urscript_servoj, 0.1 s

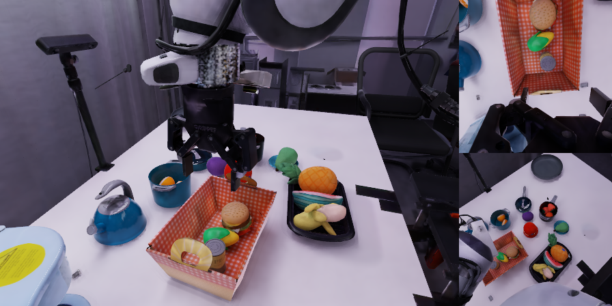R joints -6 29 23 -99 -10 126 -59, 646 168 228, 0 5 -100, -98 18 1, 88. Camera 505 507 494, 26 -83 -50, -95 -30 -1
servoj([-0.1102, 0.4989, 0.4012, -1.7235, -0.1784, 2.2077, -1.0371])
rq_move(0)

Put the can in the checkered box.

halt
